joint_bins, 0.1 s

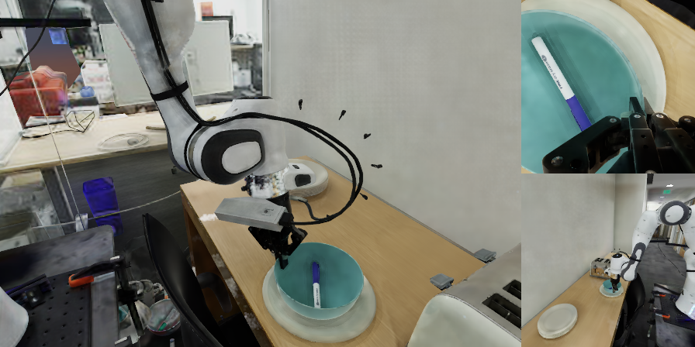R joints 15 29 -16 -136 -10 169 -21, 519 -35 54, 9 -17 -98, -49 85 -20, 5. Camera 266 -456 514, 39 80 -46, 90 -44 -1

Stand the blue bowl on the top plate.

128 128 128 128 128 128 128 1
